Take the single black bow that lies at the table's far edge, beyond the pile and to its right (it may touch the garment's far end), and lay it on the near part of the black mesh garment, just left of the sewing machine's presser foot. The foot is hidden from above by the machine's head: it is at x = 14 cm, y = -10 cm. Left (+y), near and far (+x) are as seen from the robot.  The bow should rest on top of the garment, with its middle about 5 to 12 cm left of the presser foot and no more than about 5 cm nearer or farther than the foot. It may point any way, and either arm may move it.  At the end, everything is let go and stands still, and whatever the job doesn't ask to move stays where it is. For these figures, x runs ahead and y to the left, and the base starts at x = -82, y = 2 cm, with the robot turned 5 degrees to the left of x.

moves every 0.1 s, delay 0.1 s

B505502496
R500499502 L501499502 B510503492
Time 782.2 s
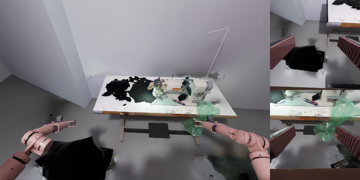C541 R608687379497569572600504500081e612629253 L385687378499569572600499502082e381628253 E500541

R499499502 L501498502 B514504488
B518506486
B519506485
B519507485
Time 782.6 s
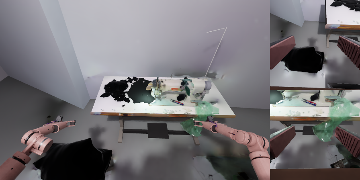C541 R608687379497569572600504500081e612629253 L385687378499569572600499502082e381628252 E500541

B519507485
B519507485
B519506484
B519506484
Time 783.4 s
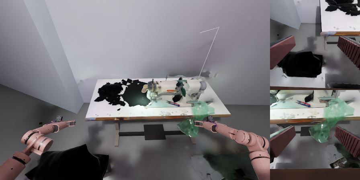C541 R608687379497569572600504500081e612629253 L385687378499569572600499502082e381628253 E500541

B518507484
B518506484
B518506484
B519506485
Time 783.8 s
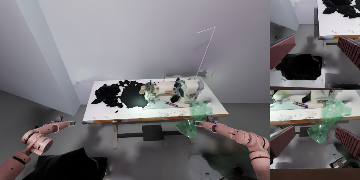C541 R608687379497569572600504500081e612629253 L385687378499569572600499502082e381628252 E500541

B519507485
B519507485
B519507485
B519507485
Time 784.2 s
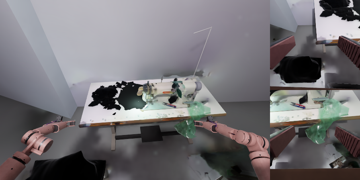C541 R608687379497569572600504500081e612629253 L385687378499569572600499502082e381628252 E500541

B519507484
B519507484
B519506484
B519506485
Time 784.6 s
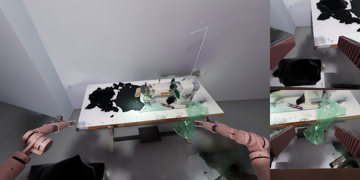C541 R608687379497569572600504500081e612629253 L385687378499569572600499502082e381628252 E500541

B518506485
B518507485
B518507484
B519507484
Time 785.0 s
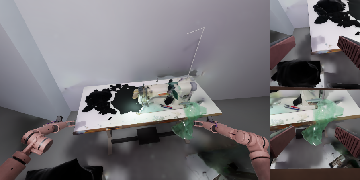C541 R608687379497569572600504500081e612629253 L385687378499569572600499502082e381628253 E500541

B519507484
B519507485
B519507485
B519507485
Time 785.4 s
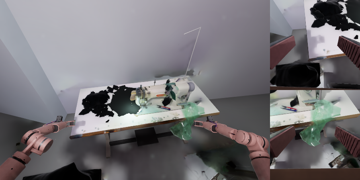C541 R608687379497569572600504500081e612629253 L385687378499569572600499502082e381628253 E500541

B519507484
B518507484
B518507484
B518507485
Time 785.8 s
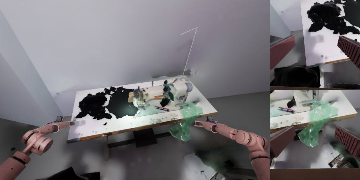C541 R608687379497569572600504500081e612629253 L385687378499569572600499502082e381628252 E500541

B519507485
B519507485
B519507484
B519506484
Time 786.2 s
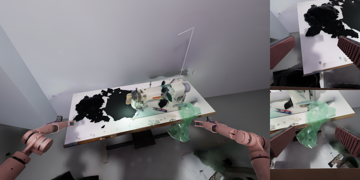C541 R608687379497569572600504500081e612629253 L385687378499569572600499502082e381628252 E500541

B518506484
B518506485
B518507485
B519507485
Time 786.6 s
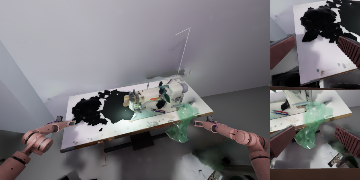C541 R608687379497569572600504500081e612629253 L385687378499569572600499502082e381628253 E500541

B519507485
B519507484
B519506484
B519506484
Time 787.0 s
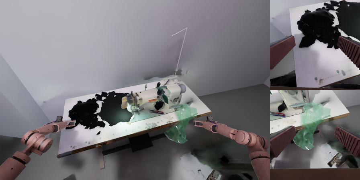C541 R608687379497569572600504500081e612629253 L385687378499569572600499502082e381628252 E500541

B519506484
B519506485
B519506485
B519505485
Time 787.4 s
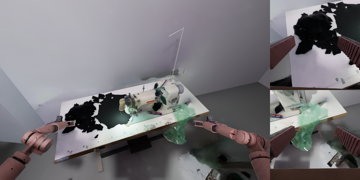C541 R608687379497569572600504500081e612629253 L385687378499569572600499502082e381628253 E500541

B519505485
B519505484
B519505484
B519505485
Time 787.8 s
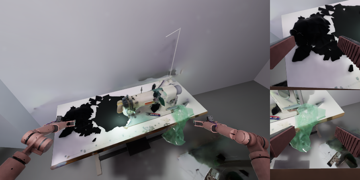C541 R608687379497569572600504500081e612629253 L385687378499569572600499502082e381628252 E500541

B519505485
B519505485
B519505485
B519505484
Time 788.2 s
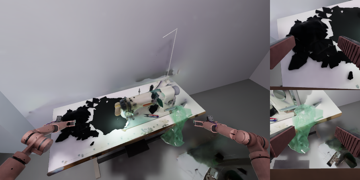C541 R608687379497569572600504500081e612629253 L385687378499569572600499502082e381628252 E500541

B519505484
B519505484
B519505484
B519505485
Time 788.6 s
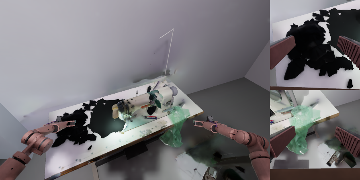C541 R608687379497569572600504500081e612629253 L385687378499569572600499502082e381628252 E500541

B519505485
B519505485
B519506485
B520506484
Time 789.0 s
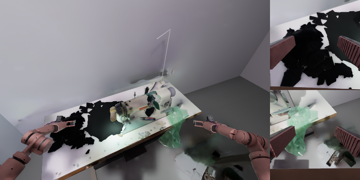C541 R608687379497569572600504500081e612629253 L385687378499569572600499502082e381628252 E500541

B520506484
B520505484
B519505485
B519505485
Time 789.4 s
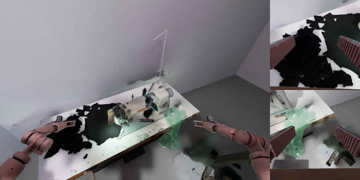C541 R608687379497569572600504500081e612629253 L385687378499569572600499502082e381628252 E500541

B519505485
B519505485
B519505485
B519505484
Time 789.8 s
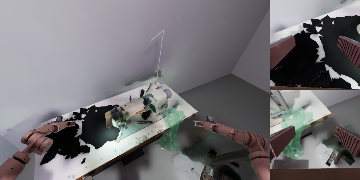C541 R608687379497569572600504500081e612629253 L385687378499569572600499502082e381628252 E500541

B519505484
B519506485
B520506485
B520506485
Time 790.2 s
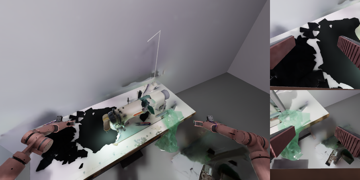C541 R608687379497569572600504500081e612629253 L385687378499569572600499502082e381628253 E500541

B520505484
B519505484
B519505484
B519505485
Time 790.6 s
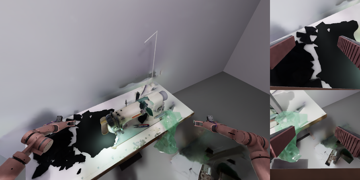C541 R608687379497569572600504500081e612629253 L385687378499569572600499502082e381628252 E500541

B519506485
B519506485
B519506484
B519506484
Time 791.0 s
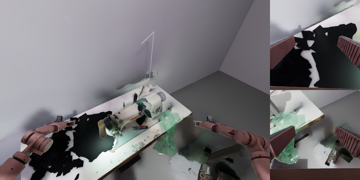C541 R608687379497569572600504500081e612629253 L385687378499569572600499502082e381628252 E500541

B519505484
B520505485
B520505485
B520506485
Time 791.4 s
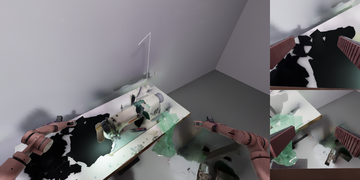C541 R608687379497569572600504500081e612629253 L385687378499569572600499502082e381628252 E500541

B519506485
B519506484
B519506484
B519505485
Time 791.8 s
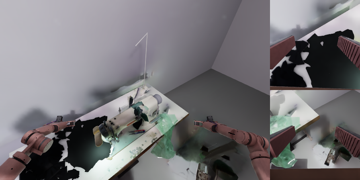C541 R608687379497569572600504500081e612629253 L385687378499569572600499502082e381628252 E500541

B519505485
B519505485
B519506484
B515504488
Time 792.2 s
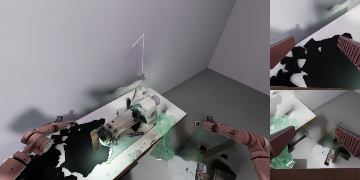C541 R608687379497569572600504500081e612629253 L385687378499569572600499502082e381628252 E500541

B510503493
B506502497
hold
hold
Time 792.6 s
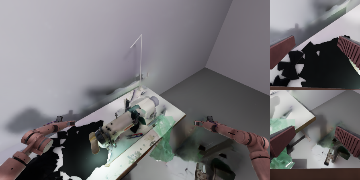C541 R608687379497569572600504500081e612629253 L385687378499569572600499502082e381628253 E500541

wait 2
L498505500499501501500e498500502
L492517498495502502500e493499508
L484530495491504504500e488497515
L474539492487505505500e483495521
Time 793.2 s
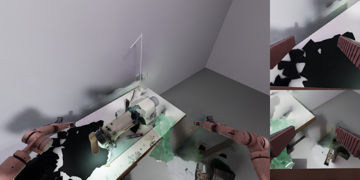C541 R608687379497569572600504500081e612629253 L383693377499573568600501499082e379627255 E500541

L464542489485505505500e479492527
L457539488484505504500e477489529
L451533486484504503500e476486531
L449525486486502501500e477484530
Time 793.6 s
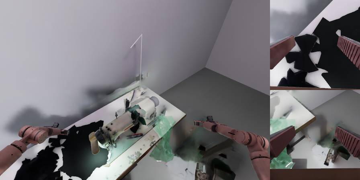C541 R608687379497569572600504500081e612629253 L367711371499587549599507490082e370624266 E500541

L451517485487500499500e478483528
L458509487490499498500e480483525
L466502491493498497500e484484520
L476498494495498497500e488487516
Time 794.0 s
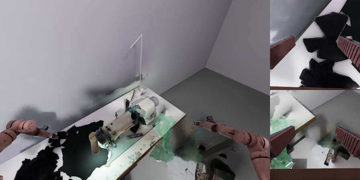C541 R608687379497569572600504500081e612629253 L348718365501595532599503488082e361617277 E500541

L485498498e493492509
L494499500e498497503
hold
hold
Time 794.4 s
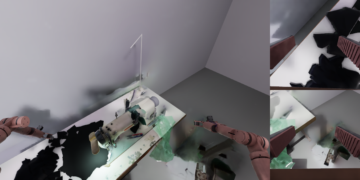C541 R608687379497569572600504500081e612629253 L342717364502596529599501490082e358614281 E500541

hold
hold
L500500501500500500460
L500501502500500500460
L500502502499500500466
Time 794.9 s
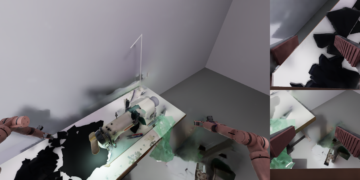C541 R608687379497569572600504500081e612629253 L342717364502596529599501490063e359614281 E500541

L500502502499500500485
L500501502
L500501502
L500501502
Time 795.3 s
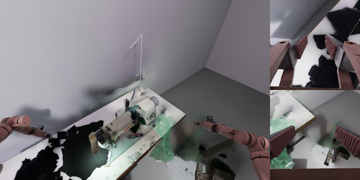C541 R608687379497569572600504500081e612629253 L342718364502596528600500490038e359613283 E500541

L500502501
L500503500
L500502500
L500502500
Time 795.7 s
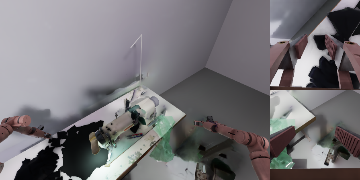C541 R608687379497569572600504500081e612629253 L342719365502596528600501490038e359613284 E500541

L500502500
L501502500
L501503500
L500503500
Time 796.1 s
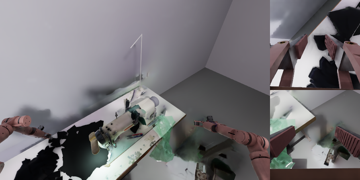C541 R608687379497569572600504500081e612629253 L342720365502596529600501490038e359613285 E500541

L500502500
L500501501
L500502501
L500503500
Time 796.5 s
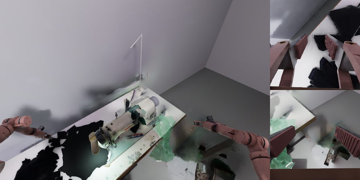C541 R608687379497569572600504500081e612629253 L342721365502596529600501490038e360612285 E500541

L500500500
L500500500
hold
hold
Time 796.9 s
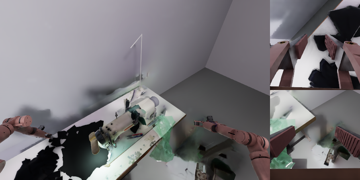C541 R608687379497569572600504500081e612629253 L342721366502596529599501490038e360612286 E500541

L500500500500500500462
L500500500500500500462
L500501500500500500475
L501501499500500500488
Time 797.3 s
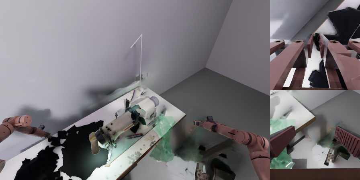C541 R608687379497569572600504500081e612629253 L342720367502595530600501490013e360612286 E500541

L500500499500500500488
L500501499500500500488
hold
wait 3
L501482499
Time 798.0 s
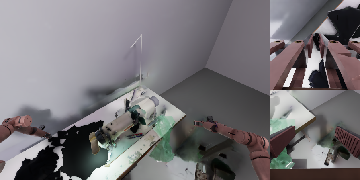C541 R608687379497569572600504500081e612629253 L342720366502595530599501490013e359612285 E500541

L503464499
L507454498
L510449495
L515449492
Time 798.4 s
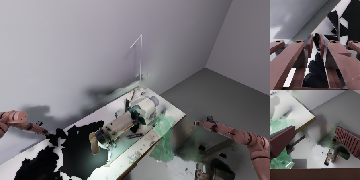C541 R608687379497569572600504500081e612629253 L345705365503596529599500489013e357614278 E500541

L519450491
L525453490
L530456486
L518476492
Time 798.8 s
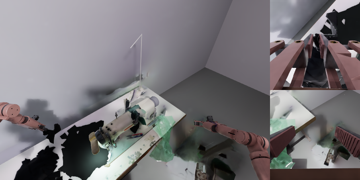C541 R608687379497569572600504500081e612629253 L354683359502596529599501490013e357616272 E500541

L504495499
hold
hold
L502501500500501501490e500500500
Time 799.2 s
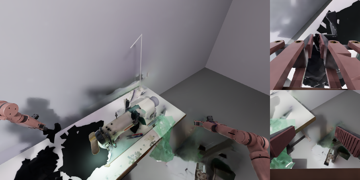C541 R608687379497569572600504500081e612629253 L357680358502596529599501490013e357617271 E500541

L508506498500504502490e500501498
L516512494500508504490e500503494
L525517491499511506490e500504491
L537521487500515506490e500504489
